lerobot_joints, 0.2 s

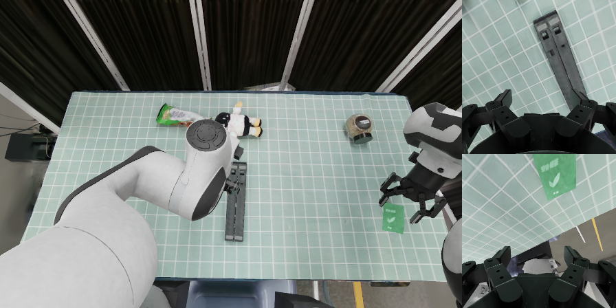R joints -2 19 -24 -121 2 99 -42, 353 -434 137, -60 21 -77, -48 -87 13, 77. L joints 7 -13 -33 -156 -11 145 -41, 364 91 145, 1 1 -100, -34 -94 -1, 85. Camera 167 24 852, 39 4 -92, 12 -99 0
{"right_j1.pos": -2.3, "right_j2.pos": 18.6, "right_j3.pos": -23.9, "right_j4.pos": -121.0, "right_j5.pos": 2.3, "right_j6.pos": 98.8, "right_j7.pos": -42.2, "right_grip.pos": 91, "left_j1.pos": 7.2, "left_j2.pos": -13.2, "left_j3.pos": -33.2, "left_j4.pos": -156.1, "left_j5.pos": -10.8, "left_j6.pos": 145.0, "left_j7.pos": -41.3, "left_grip.pos": 100}

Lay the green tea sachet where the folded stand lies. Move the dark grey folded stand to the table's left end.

{"right_j1.pos": -6.0, "right_j2.pos": 32.9, "right_j3.pos": -21.7, "right_j4.pos": -108.6, "right_j5.pos": 0.3, "right_j6.pos": 93.0, "right_j7.pos": -55.3, "right_grip.pos": 91, "left_j1.pos": 11.2, "left_j2.pos": -0.8, "left_j3.pos": -38.3, "left_j4.pos": -152.3, "left_j5.pos": -1.2, "left_j6.pos": 151.8, "left_j7.pos": -64.4, "left_grip.pos": 100}
